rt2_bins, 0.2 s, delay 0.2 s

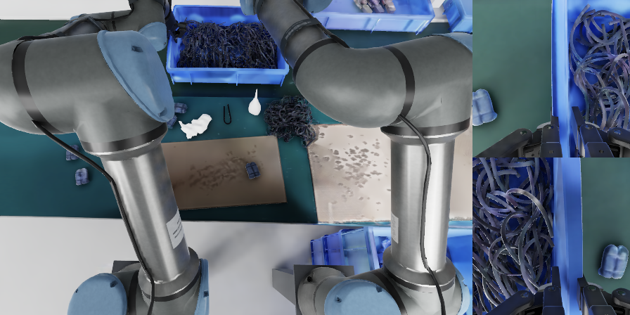R 811 -161 74, 0 0 -100, 0 -100 0, 15. L 814 231 76, 34 0 -94, 0 -100 0, 15. Camera 91 -14 769, 37 1 -93, 2 -100 -1

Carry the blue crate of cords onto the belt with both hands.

0 128 128 125 128 128 128 255 128 128 124 128 128 128 255
